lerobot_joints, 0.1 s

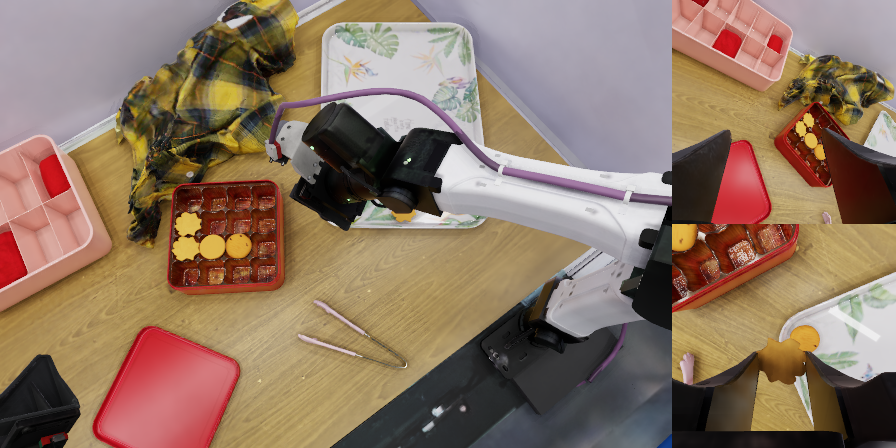R joints 25 93 66 -28 -4 -6, 350 -128 111, 48 31 -82, 54 -84 -1, 42. L joints -5 45 47 -17 -6 -33, 306 280 290, 96 3 -27, 17 -85 50, 84. Camera 150 -5 752, 24 -16 -96, -58 -82 -1
{"right_j1.pos": 25.3, "right_j2.pos": 93.2, "right_j3.pos": 66.2, "right_j4.pos": -27.9, "right_j5.pos": -4.3, "right_j6.pos": -6.3, "right_grip.pos": 50, "left_j1.pos": -5.1, "left_j2.pos": 45.4, "left_j3.pos": 47.4, "left_j4.pos": -17.2, "left_j5.pos": -6.3, "left_j6.pos": -32.9, "left_grip.pos": 100}

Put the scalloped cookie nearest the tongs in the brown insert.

{"right_j1.pos": 29.3, "right_j2.pos": 97.9, "right_j3.pos": 74.2, "right_j4.pos": -30.3, "right_j5.pos": -8.6, "right_j6.pos": -12.2, "right_grip.pos": 37, "left_j1.pos": -5.1, "left_j2.pos": 45.4, "left_j3.pos": 47.4, "left_j4.pos": -17.2, "left_j5.pos": -6.3, "left_j6.pos": -32.9, "left_grip.pos": 100}
